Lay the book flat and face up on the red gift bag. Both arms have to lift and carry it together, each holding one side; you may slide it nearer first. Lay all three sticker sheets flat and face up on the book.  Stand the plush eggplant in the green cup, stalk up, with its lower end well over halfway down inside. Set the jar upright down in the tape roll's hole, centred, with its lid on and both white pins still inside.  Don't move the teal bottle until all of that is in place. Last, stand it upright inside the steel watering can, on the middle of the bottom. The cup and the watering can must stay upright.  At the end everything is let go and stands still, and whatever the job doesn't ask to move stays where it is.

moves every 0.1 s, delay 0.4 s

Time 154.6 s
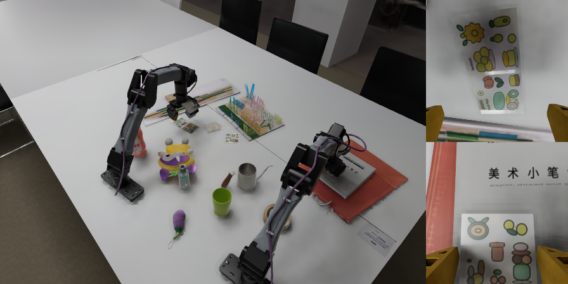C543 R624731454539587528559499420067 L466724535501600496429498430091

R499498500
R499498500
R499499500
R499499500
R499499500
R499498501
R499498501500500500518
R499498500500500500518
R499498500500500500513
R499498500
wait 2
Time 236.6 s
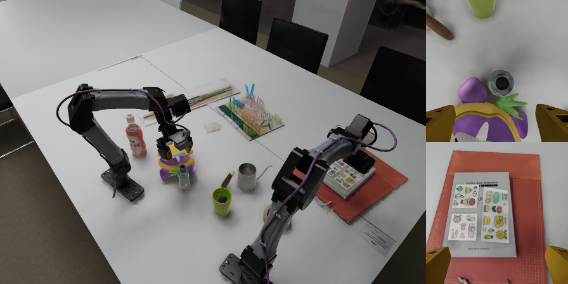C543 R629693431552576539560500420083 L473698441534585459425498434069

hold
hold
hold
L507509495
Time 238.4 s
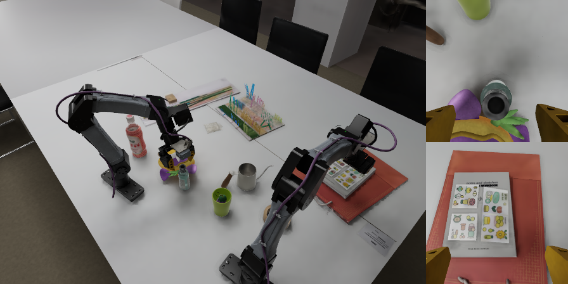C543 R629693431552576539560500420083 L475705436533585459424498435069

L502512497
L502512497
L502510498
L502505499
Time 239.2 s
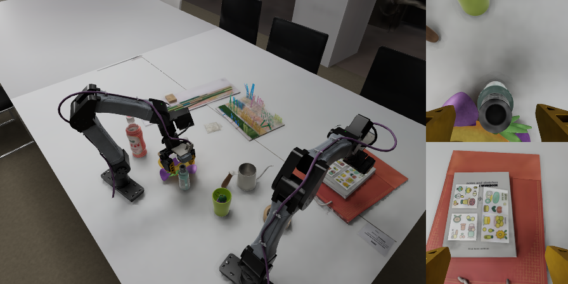C543 R629693431552576539560500420083 L476710436532585459425497434069

L499500499500500500460
L499500500500500500467
L499500500500500500487
L499500500501500500491
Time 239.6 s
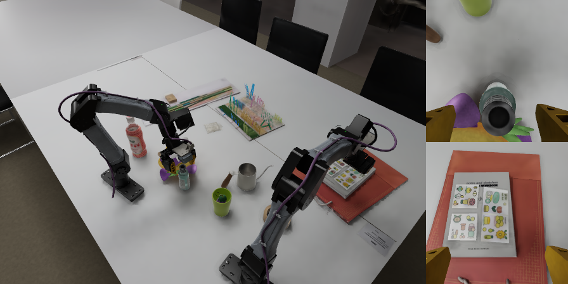C543 R629693431552576539560500420083 L476710436533585459425497434060

L499500500501500500492
L504487495500500500492
L509474490
L514462486
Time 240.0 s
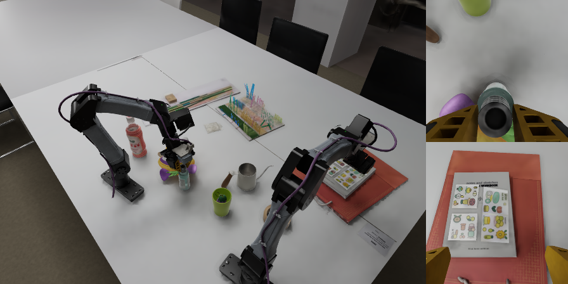C543 R629693431552576539560500420083 L476710435533585459425497434026

L517452485
L525452490499495500490
L530455493499491502490
L536463500499487503490
L537468504499485503490
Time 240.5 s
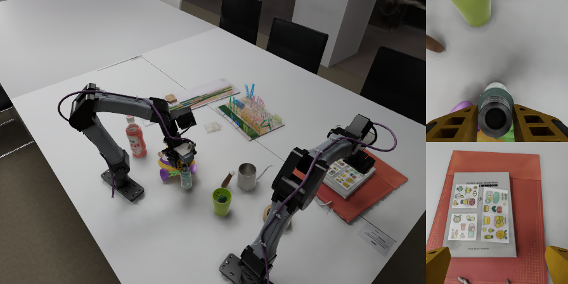C543 R629693431552576539560500420083 L479704432533585460424499435026

L537471508499484502490
L525479506499488502490
L527479507499488501490
L531478508499488500490
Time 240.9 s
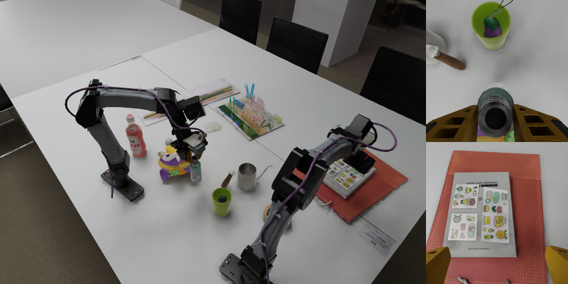C543 R629693431552576539560500420083 L490691431537585462428500430026

L538475509500487499490
L542476510500487499490
L541478511500486499490
L536482511500488500490
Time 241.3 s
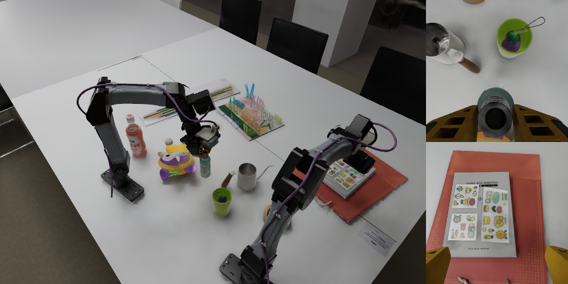C543 R629693431552576539560500420083 L499687433539586466438497421026

L535485511500487500490
L534487511500488500490
L533489510500489499490
L528493509500490499490
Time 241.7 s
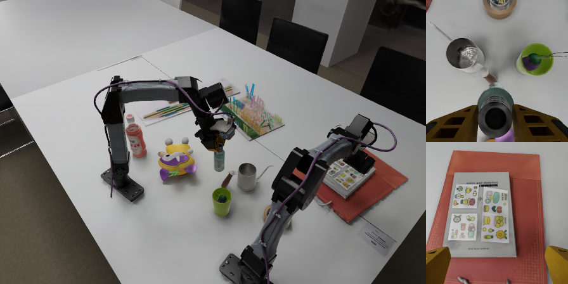C543 R629693431552576539560500420083 L512681437543586472448498414026

L523497508500492499490
L519497506500493499490
L518497505500495499490
L516495505501495498490
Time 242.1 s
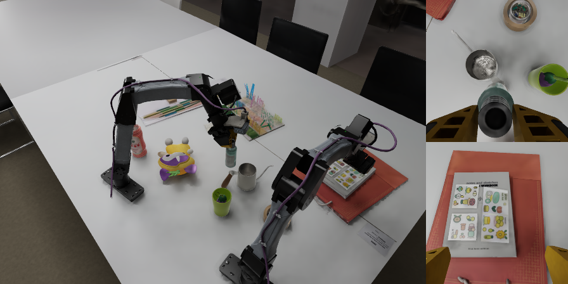C543 R629693431552576539560500420083 L522680440546586476458497409026

L515494504501496497490
L514494504501496497490
L516493504501497497490
L517493504501497496490
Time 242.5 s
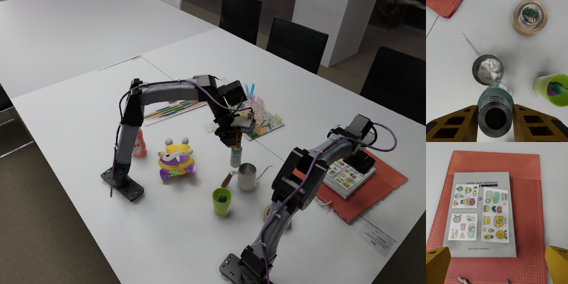C543 R629693431552576539560500420083 L527682442546586479464496407026

L514494503501498497490
L510493502501498497490
L510491502501499496490
L509491502501499496490
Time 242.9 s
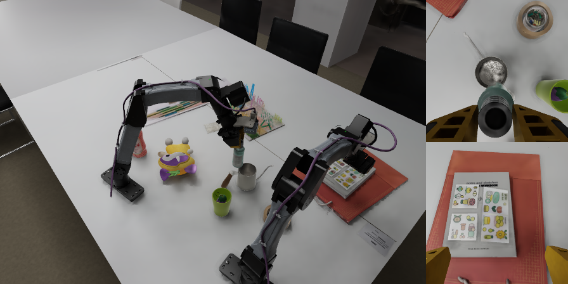C543 R629693431552576539560500420083 L529682443546587480467496406026

L509491502501500496490
L509491502501500496490
L507492501501500497490
L504495501
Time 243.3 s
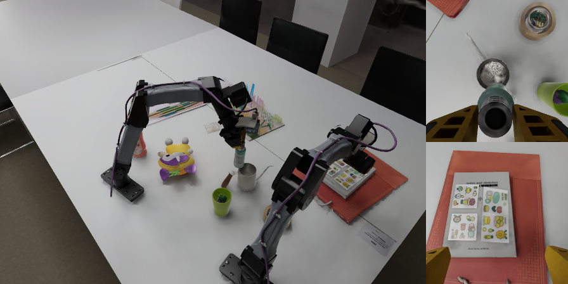C543 R629693431552576539560500420083 L530683443546587481468496405026

L502499500
hold
hold
hold
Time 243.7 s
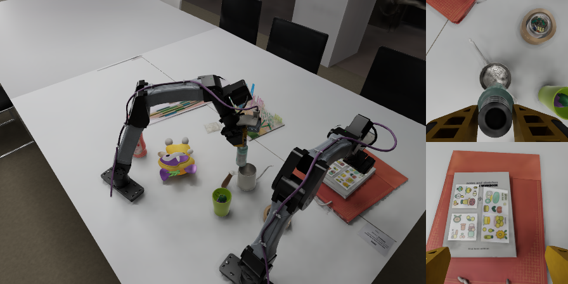C543 R629693431552576539560500420083 L532681444548586482468498405026

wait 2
L512502497
L525503493
L522507494
L508511496
L496523500
L495533502
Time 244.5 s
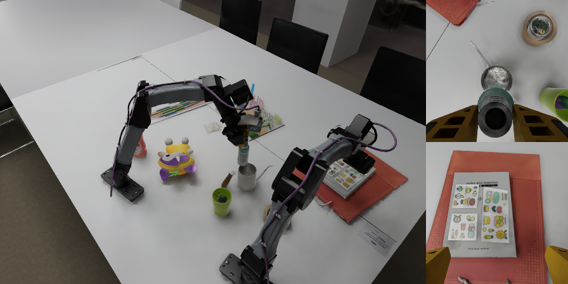C543 R629693431552576539560500420083 L533681444549586482468498405026

L497527502
L501516502500499494490
L506506502500499490490
L505505502500499491490
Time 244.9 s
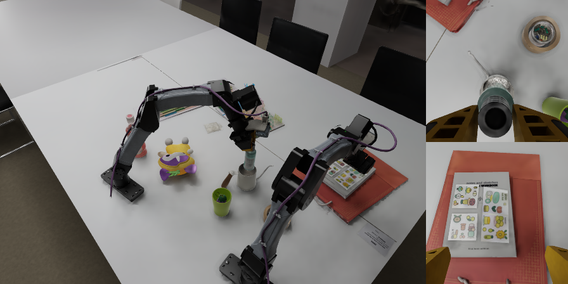C543 R629693431552576539560500420083 L539688442546587481467497406026

L505503502500499491490
L506499502500499491490
L504499502500499491490
L504495501500499492490
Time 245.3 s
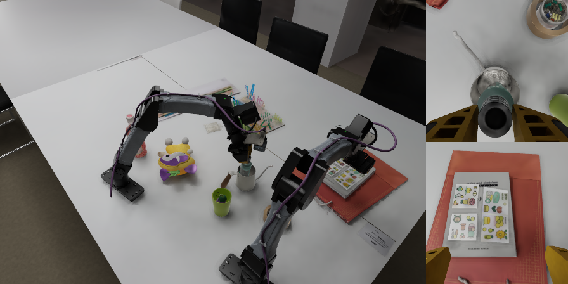C543 R629693431552576539560500420083 L537702442541589481468495405026

L504492502500500492490
L502492501500500493490
L500493501500500495490
L498496501500500496490
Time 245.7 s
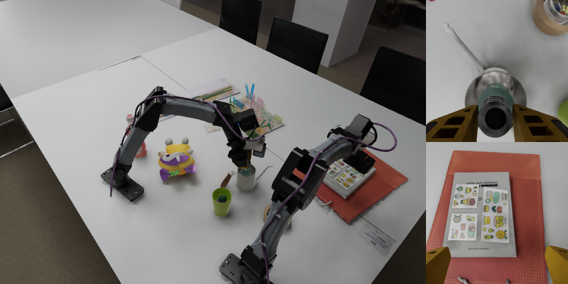C543 R629693431552576539560500420083 L537709442542589481468495405026

L498499501500500496490
L497501501500500497490
L497502501
L497502501
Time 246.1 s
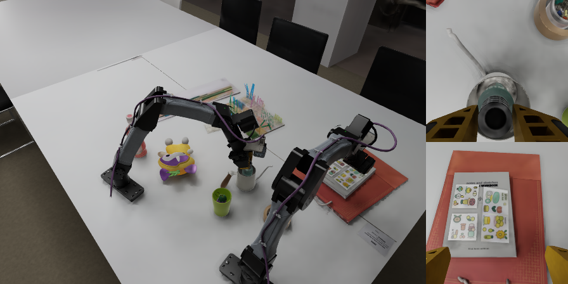C543 R629693431552576539560500420083 L539709442546587482468497405026

L496502501
L495502501
L495502501
L496502501
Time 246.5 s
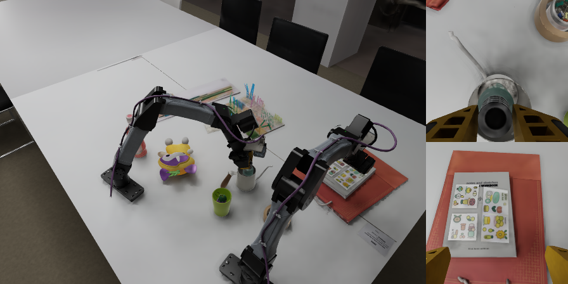C543 R629693431552576539560500420083 L539709442548586482468498405026

L496502501
L497502501
L497502500
L497502499
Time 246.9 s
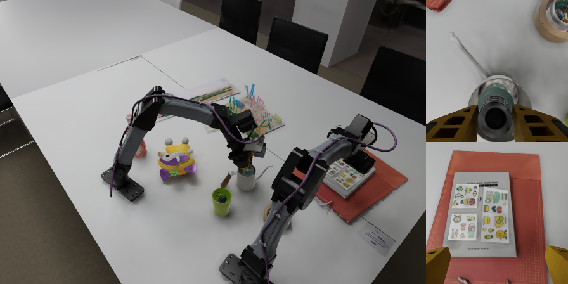C543 R629693431552576539560500420083 L539709442549585482468498405026

L497502499
L497502499
L497502500
L497502499
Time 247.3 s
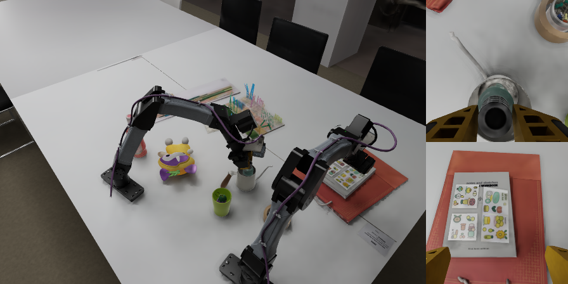C543 R629693431552576539560500420083 L539709442549585482468499405026

L497502499
L498502499
L498502500
L498502500
L498502499500500501527
L498502499500500501527
L499501499500500501518
L503496501
L504495501
L505494501
L505495500
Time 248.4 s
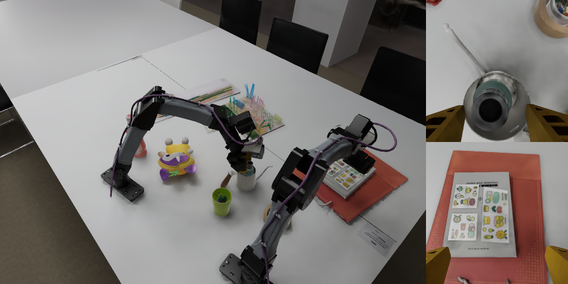C543 R629693431552576539560500420083 L537711442547586482468498405051

L505494500
L505494501
L504495501
L503498501
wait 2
L498488501
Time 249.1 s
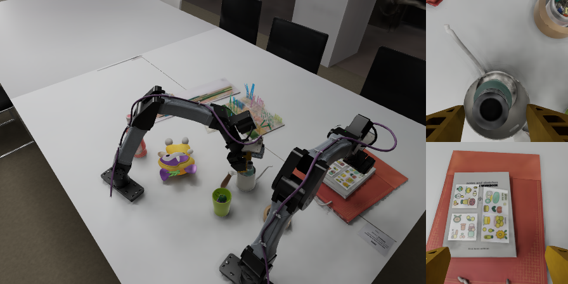C543 R629693431552576539560500420083 L538710442548586482468498405052

L495476502
L491464503
L487457504500500499500
L476449509500498497500
L467443515500496495500
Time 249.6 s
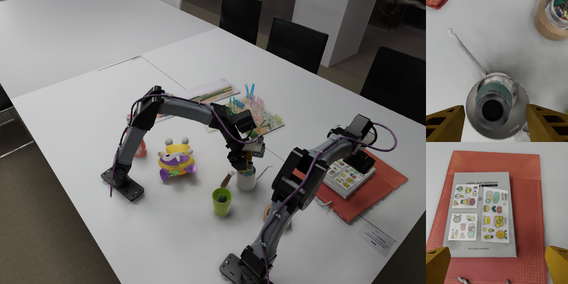C543 R629693431552576539560500420083 L538708442548586482468498405052

L460441519501495492500
L456448520501494492500
L454480521500494499500
L459505522499493504500
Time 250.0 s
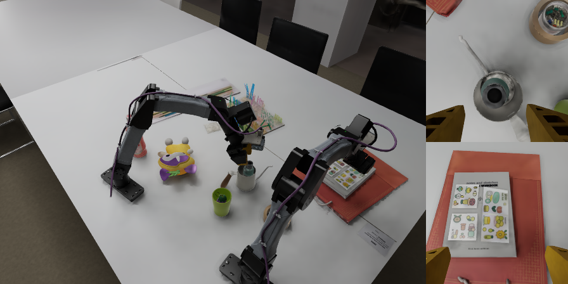C543 R629693431552576539560500420083 L537701442548586482469498405052

L466521520498494507500
L472524516498495507500
L476516512499496505500
L480508509499497503500
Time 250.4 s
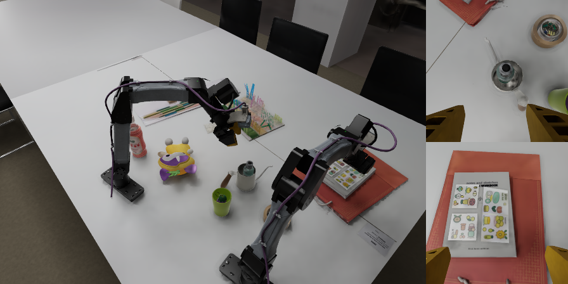C543 R629693431552576539560500420083 L525681450559580488476503403052

L482504507
L484504506499498501500
L484506505499498502500
L486505504
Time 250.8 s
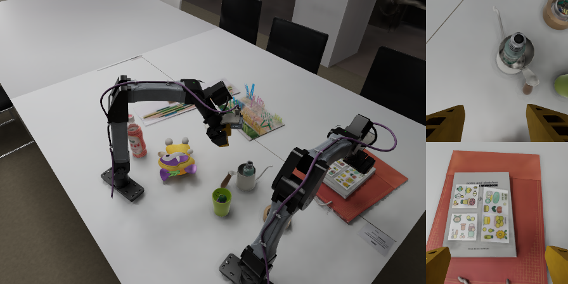C543 R629693431552576539560500420083 L517688456553584490482499402052

L486505504499498501500
L486505504499498501500
L488503503
L490501502
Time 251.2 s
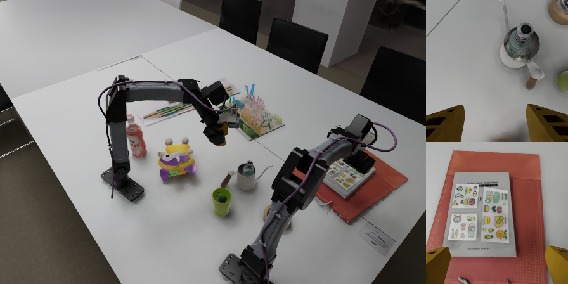C543 R629693431552576539560500420083 L515690458552585491485499401052

L492500500
L492499500
L492500500
L493500500
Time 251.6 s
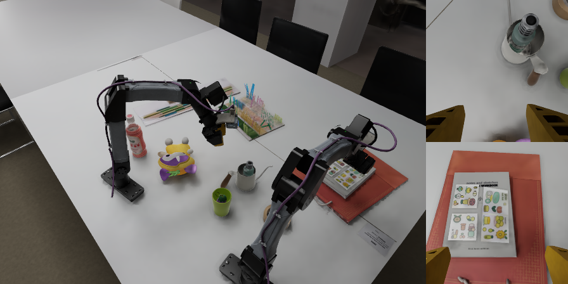C543 R629693431552576539560500420083 L513691459551586491487498401052

L495499500
L499498500
L500500500
hold
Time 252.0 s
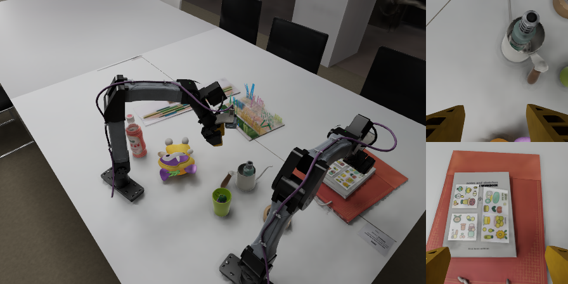C543 R629693431552576539560500420083 L511691459550586491487498401052

hold
hold
L502499501
L502499500
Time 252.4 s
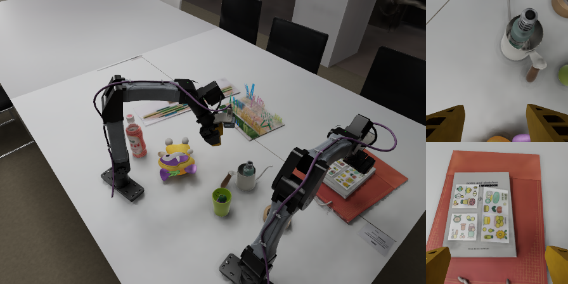C543 R629693431552576539560500420083 L510691459551586491487497401052

hold
hold
hold
hold
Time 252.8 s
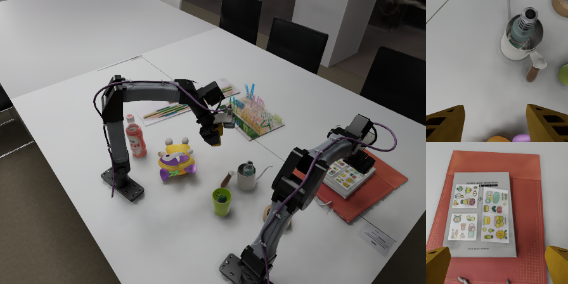C543 R629693431552576539560500420083 L510691459551586491487497401052

L503506513501496499490
L505513527501492498490
L507518539501488497494
L507515530500490497500
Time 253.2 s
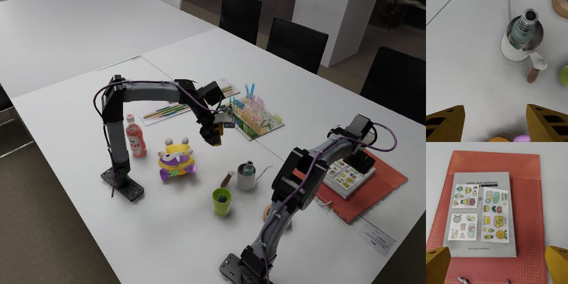C543 R629693431552576539560500420083 L511691459551585491487497401052

L511518530500490497489
L513523532500489497490
L513529540499487497494
L510527532498489499500
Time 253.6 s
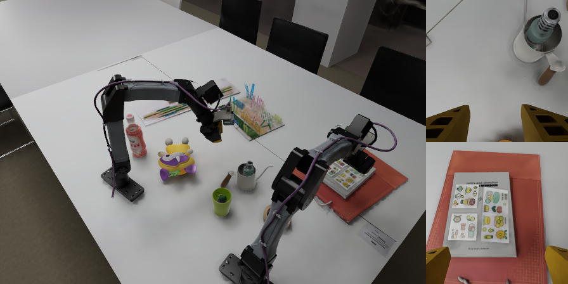C543 R629693431552576539560500420083 L510693467554584496494499400042

L511526532498489499489
L513525533499488498490
L513529541499486497494
L509527532498489499500
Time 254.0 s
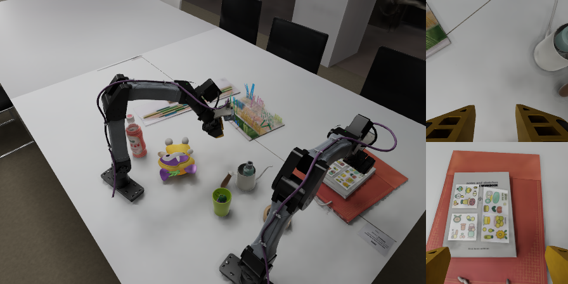C543 R629693431552576539560500420083 L512696477559581502502501400032

L509528533498489499489
L511527535499489498490
L512530542499487497494
L510526533499489498500
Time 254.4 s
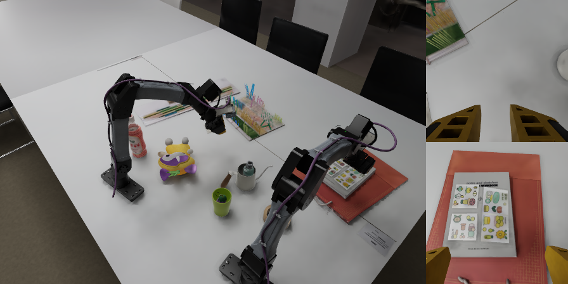C543 R629693431552576539560500420083 L514700485561579507510501400022

L511523534499489497495
L513522536500489496495
L514525545500487495500
L511521537500489497500
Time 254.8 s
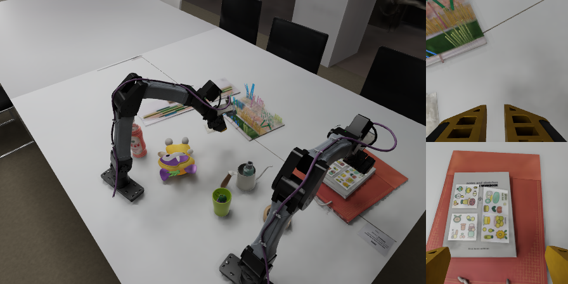C543 R629693431552576539560500420083 L515707496563577513519500402011

L513517538501489495500
L516512541502489494500
L518514546502488493500
L514516540501489495500
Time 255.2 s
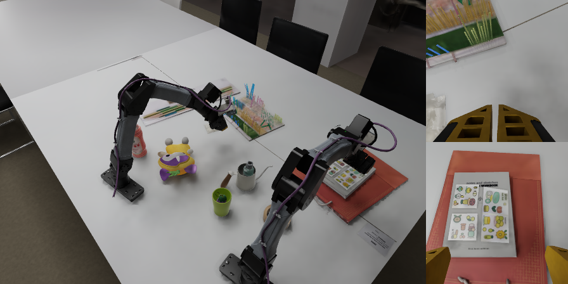C543 R629693431552576539560500420083 L516714505563576517527499404001

L511516534501490496500
L511513530501492497500
L512511530502492497500
L510512529501492497500
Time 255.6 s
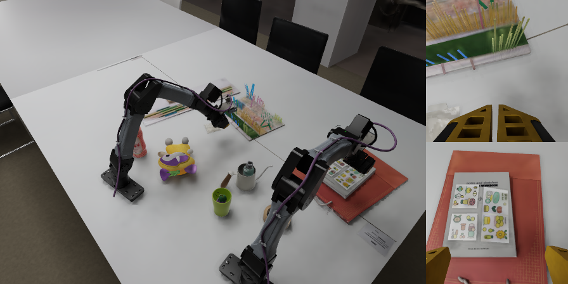C543 R629693431552576539560500420083 L518717515565572523534499406001

L507513525501492498500
L507513522500493498500
L507512520500493498500
L507511520500493498500
